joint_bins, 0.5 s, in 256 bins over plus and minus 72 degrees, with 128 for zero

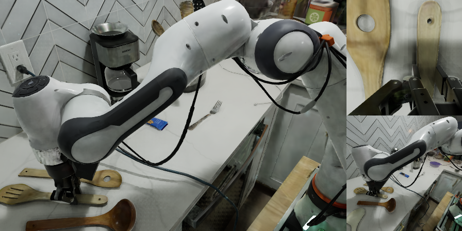R joints 24 38 31 -84 -21 117 19, 479 517 16, -1 -1 -100, -63 78 0, 25. Camera 2 641 614, 55 -57 -61, -72 -70 1

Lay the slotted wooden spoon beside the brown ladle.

128 129 128 128 128 128 128 14
